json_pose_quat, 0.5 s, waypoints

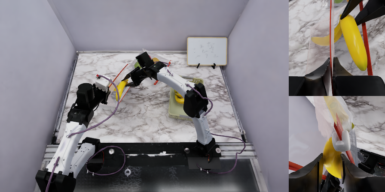R 360 135 177, 16 69 -70, -60 -50 -63, 31. L 275 223 217, 83 -39 -39, -46 -88 -10, 2. Camera -163 41 951, 49 -1 -87, -1 -100 1
{"right": {"position": [0.360, 0.135, 0.177], "rotation": [0.382, -0.864, 0.323, 0.048], "gripper": 0.031}, "left": {"position": [0.275, 0.223, 0.217], "rotation": [0.093, 0.803, -0.225, 0.544], "gripper": 0.002}}

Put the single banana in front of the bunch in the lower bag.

{"right": {"position": [0.354, 0.125, 0.185], "rotation": [0.382, -0.864, 0.323, 0.054], "gripper": 0.019}, "left": {"position": [0.277, 0.224, 0.218], "rotation": [0.092, 0.800, -0.227, 0.548], "gripper": 0.000}}
